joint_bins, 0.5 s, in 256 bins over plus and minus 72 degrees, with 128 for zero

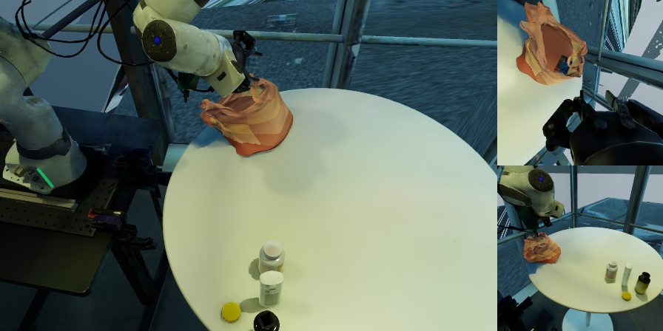R joints -9 -9 20 -142 80 140 -41, 525 202 253, 39 69 -60, -1 66 75, 56. Camera 655 -604 862, -11 63 -77, 98 18 0

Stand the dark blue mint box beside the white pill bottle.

134 143 135 129 182 136 98 161
